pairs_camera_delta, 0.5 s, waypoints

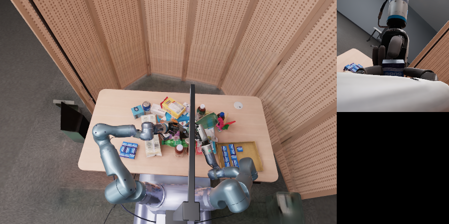R 105 105 1118, -99 -9 -8, 10 -99 -13, 31, tips -26 95 111, -45 125 133, -46 75 91, -54 66 72, -70 68 55. L 93 103 1119, 99 9 7, -6 -14 99, 52, tips -3 88 125, 12 134 140, 18 75 88, 38 80 89, 57 85 83. Camera 1308, 1 -51 -86

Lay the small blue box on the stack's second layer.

R: position x=+0 y=-1 z=-1 rotation rx=+0.1 ry=-0.1 rz=+0.1 grip=-20 thumb thumb_x=+0 thumb_y=+0 thumb_z=+0 ring ring_x=+0 ring_y=+0 ring_z=+0 | L: position x=-2 y=+0 z=+1 rotation rx=-0.4 ry=-0.2 rz=+0.2 grip=-40 thumb thumb_x=-1 thumb_y=+5 thumb_z=-6 index index_x=+1 index_y=-9 index_z=-1
